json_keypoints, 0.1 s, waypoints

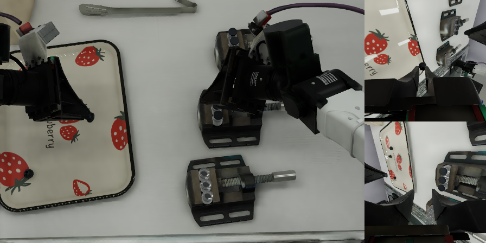R 327 -68 128, 39 61 -69, 6 -76 -64, 40. L 303 175 125, 27 -65 -71, -6 -75 66, 10. Camera -5 5 857, 37 -2 -93, -1 -100 2
{"right": {"points": [280.5, -141.8, 210.2, 325.4, -45.5, 146.8, 329.1, -91.2, 108.4]}, "left": {"points": [270.5, 252.0, 210.6, 302.4, 163.1, 135.1, 304.3, 185.9, 115.1]}}

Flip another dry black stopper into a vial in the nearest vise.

{"right": {"points": [285.0, -141.9, 221.0, 329.5, -32.8, 183.6, 334.0, -67.5, 135.3]}, "left": {"points": [282.5, 238.1, 216.3, 314.2, 137.0, 159.2, 315.6, 148.5, 143.0]}}
